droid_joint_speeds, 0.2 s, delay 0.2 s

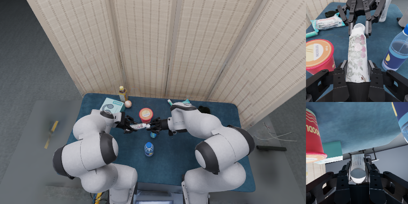R joints 5 -1 19 -153 99 122 -2, 341 84 180, -1 91 -41, -98 8 21, 28. L joints -6 -9 23 -158 -56 117 101, 343 180 165, 4 -81 -59, -100 -4 0, 38. Camera -101 44 1253, 52 2 -85, 4 -100 1

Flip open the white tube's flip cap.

[-0.15, 0.58, -0.08, 0.06, 0.15, -0.72, -0.60, 1.00, 0.00, -0.01, 0.01, 0.00, 0.01, 0.00, -0.01, 1.00]
